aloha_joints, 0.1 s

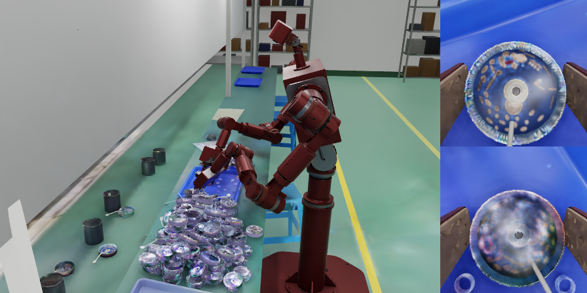R joints 143 -98 -112 -75 23 81 -32, 431 -20 22, 33 44 -83, 85 -53 5, 60. L joints 36 87 -18 -90 -7 76 -52, 452 99 18, 55 -22 -80, -39 -92 -2, 61. Camera 122 1766 844, 13 -93 -34, -99 -14 0
[0.635, 1.515, -0.313, -1.574, -0.121, 1.323, -0.908, 0.82, 2.491, -1.710, -1.961, -1.315, 0.394, 1.416, -0.567, 0.82]

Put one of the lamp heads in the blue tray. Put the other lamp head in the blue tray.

[0.635, 1.515, -0.313, -1.574, -0.121, 1.323, -0.908, 1.00, 2.491, -1.710, -1.961, -1.315, 0.394, 1.416, -0.567, 0.99]
